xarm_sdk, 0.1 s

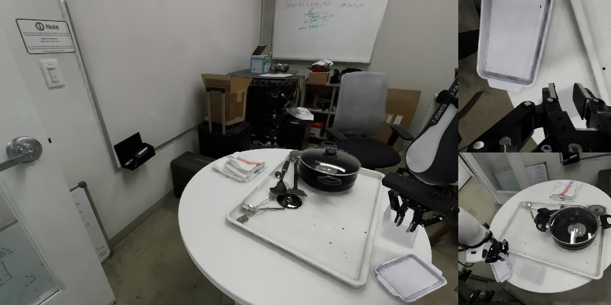R 378 -73 115, 0 0 -100, 96 -27 0, 24. Camera 411 603 593, 62 -63 -46, -72 -70 -1
arm.set_servo_cartesian([377.6, -72.6, 115.2, -179.9, 0.0, 74.5])
arm.set_gripper_position(232)

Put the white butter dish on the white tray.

arm.set_servo_cartesian([369.1, -26.6, 89.9, -180.0, -0.1, 63.5])
arm.set_gripper_position(228)
